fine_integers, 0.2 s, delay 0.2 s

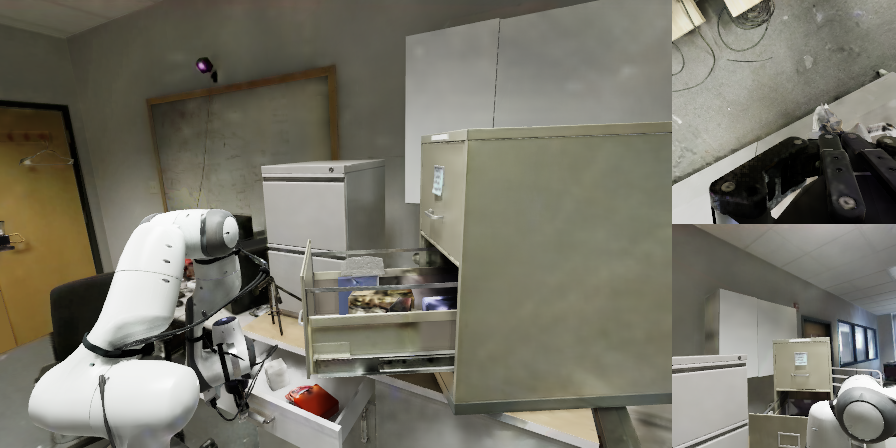R 383 202 -83, 5 -4 -100, 45 89 -1, 1. Camera -180 -550 739, 82 53 -22, 54 -84 -4
38293,20210,-8254,7169,29976,-360,68

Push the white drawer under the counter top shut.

47296,20726,-8889,5484,28786,-95,42
